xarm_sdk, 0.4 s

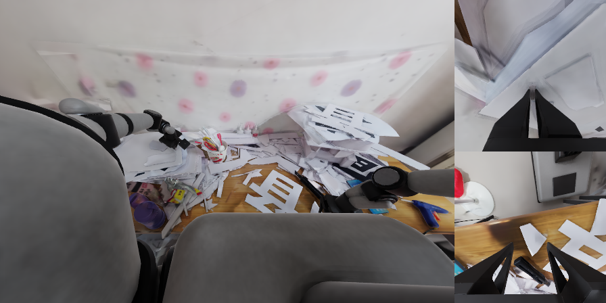R 235 -347 58, -3 2 -100, 19 98 1, 61. L 589 358 88, 16 14 -98, -88 48 -8, 8. Base. Camera 62 58 588, 70 0 -71, 0 -100 1
right.set_servo_cartesian([234.7, -346.8, 57.7, 179.2, -1.7, 169.1])
right.set_gripper_position(572)
left.set_servo_cartesian([588.9, 358.0, 87.9, -175.5, 11.4, -117.7])
left.set_gripper_position(79)
base.move(0.0, 0.0, 0.0)

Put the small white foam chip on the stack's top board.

right.set_servo_cartesian([241.3, -350.5, 63.3, 179.9, 0.5, 185.8])
right.set_gripper_position(512)
left.set_servo_cartesian([590.2, 358.6, 89.7, -175.2, 11.2, -117.5])
left.set_gripper_position(211)
base.move(-0.1, 0.0, 0.0)
